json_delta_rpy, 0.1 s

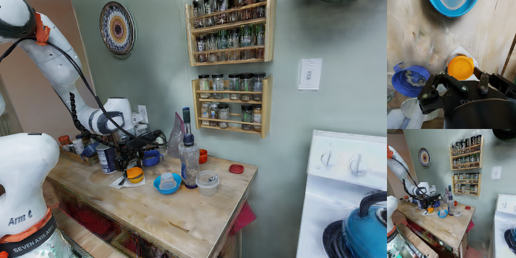R 396 68 45, -3 1 -100, -100 0 3, 78. Camera -70 -618 519, 77 54 -35, 54 -83 -9

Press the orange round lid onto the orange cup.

{"arm": {"position": {"x": 0.0, "y": -0.5, "z": 0.0}, "grip": 0.44}}
